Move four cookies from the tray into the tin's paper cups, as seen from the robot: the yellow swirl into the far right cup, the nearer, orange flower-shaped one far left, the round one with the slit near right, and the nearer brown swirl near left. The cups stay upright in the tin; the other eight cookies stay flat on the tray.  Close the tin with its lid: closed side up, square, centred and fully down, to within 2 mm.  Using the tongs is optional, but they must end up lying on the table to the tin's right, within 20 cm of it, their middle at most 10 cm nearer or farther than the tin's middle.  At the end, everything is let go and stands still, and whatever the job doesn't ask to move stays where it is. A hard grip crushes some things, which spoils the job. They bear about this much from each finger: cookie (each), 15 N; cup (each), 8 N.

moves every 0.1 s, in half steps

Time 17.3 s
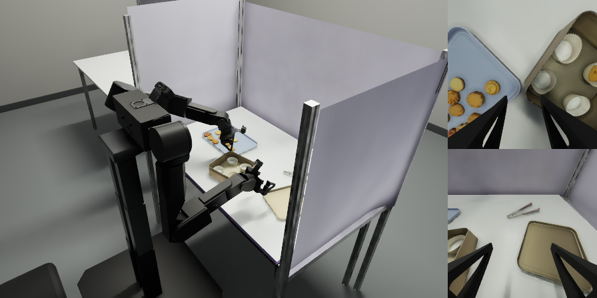C534 R553739544575536556560501420099e462736463 L512746619526597498490501401055e428679642

L485512567498482498500
L478514587500478500500
L479514569500482502500
L481514566500482502500
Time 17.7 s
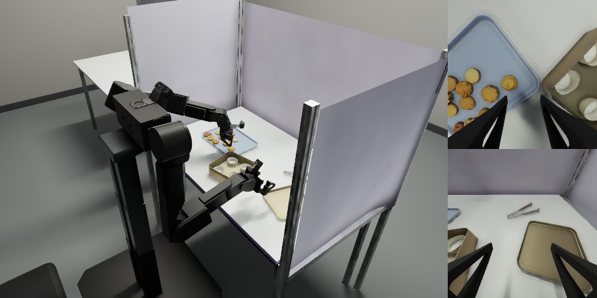C534 R553739544575536556560501420099e462736463 L511747631527596501501501400055e424678644

L485514567498482500500
L481514578500478500500
L480512572500480500500
L483512556500486500500
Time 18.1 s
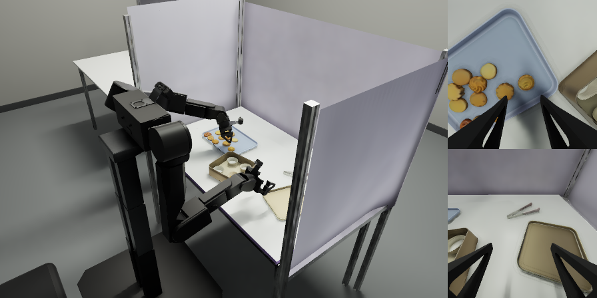C534 R553739544575536556560501420099e462736463 L510748642527596503511500401055e423678644

L485514545500488500500e486514498
L484516539500488500500e486514498
L485518531498490500500
L486518525498494502500
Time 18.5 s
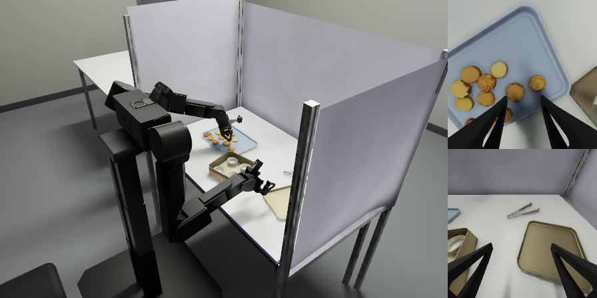C534 R553739544575536556560501420099e462736463 L509750648527596505516500401055e422679644

L488512524500494500500
L489510518500494500500
L490514512
L490518512
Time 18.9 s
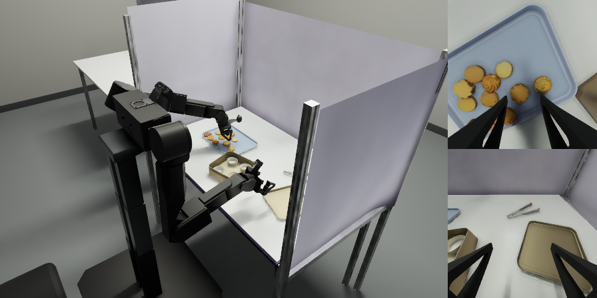C534 R553739544575536556560501420099e462736463 L509751651528596506517501402055e422679644

L490520510498494502500
L489516506
L492512501
L494510499
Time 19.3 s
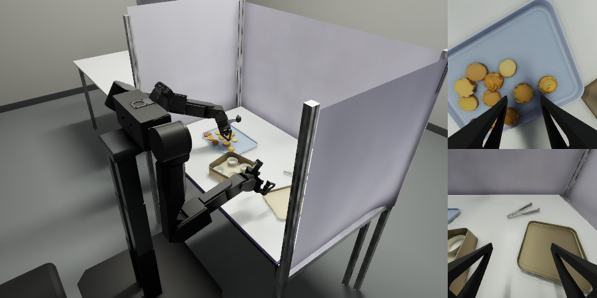C534 R553739544575536556560501420099e462736463 L508752653527596506519501402055e422679644

L494508499
L495508497
L495508497
L495508497
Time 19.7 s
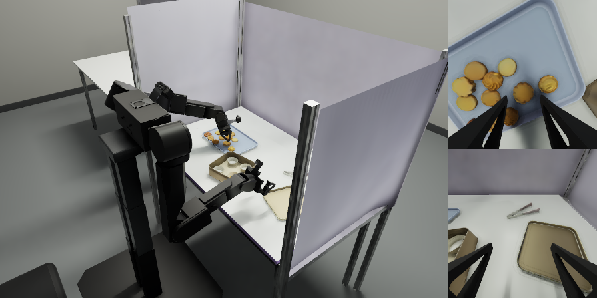C534 R553739544575536556560501420099e462736463 L507753653527596506520500402055e421680644

L498504498
hold
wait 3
L498506500
L498512500
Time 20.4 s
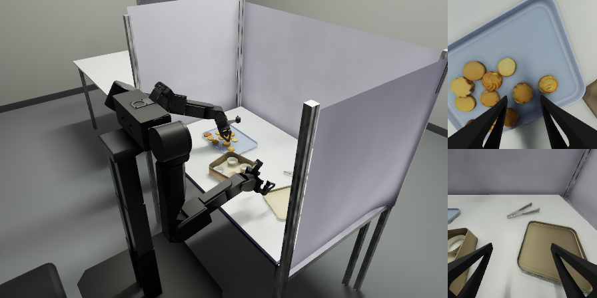C534 R553739544575536556560501420099e462736463 L507754652527596506520500402055e421680644

L496516501
L496514499
L498512498
L500514498
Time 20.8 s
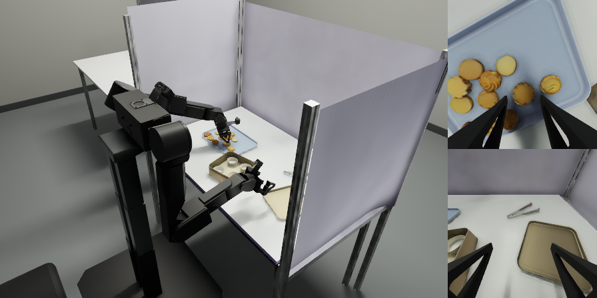C534 R553739544575536556560501420099e462736463 L506756653527596505521500402055e421681643

L500518500
L498520498
L496520499
L496520499
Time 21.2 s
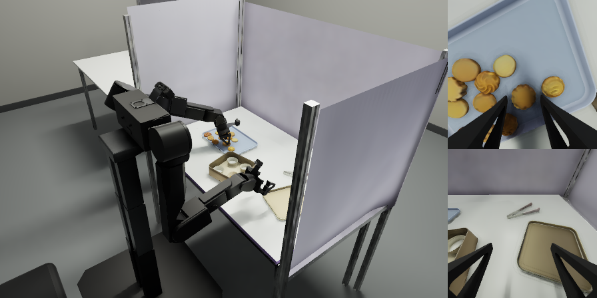C534 R553739544575536556560501420099e462736463 L507759653528596505521499402055e422682643

L496516499
L498516498
L498518498
L498522498
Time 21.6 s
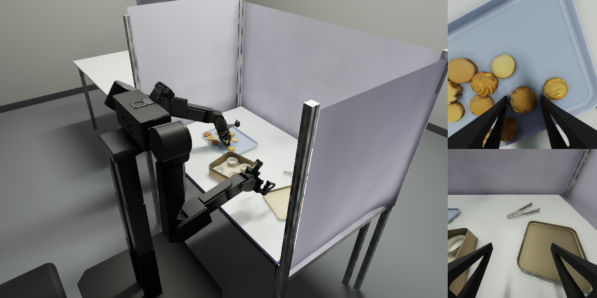C534 R553739544575536556560501420099e462736463 L507761653528596505521499402055e422683642

L496518499
L496512499
L496506501
L498506498
L498506498
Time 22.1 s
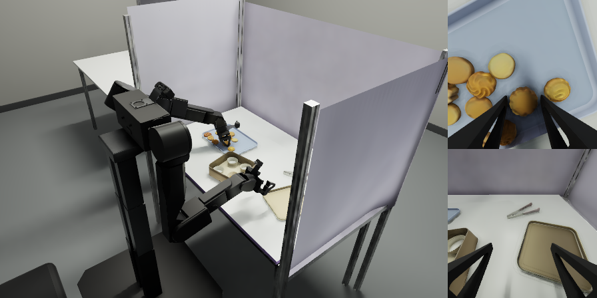C534 R553739544575536556560501420099e462736463 L506762652528596505521499402055e423684642

L498506498
hold
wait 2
L498502500500502500495
L498502500500502500495
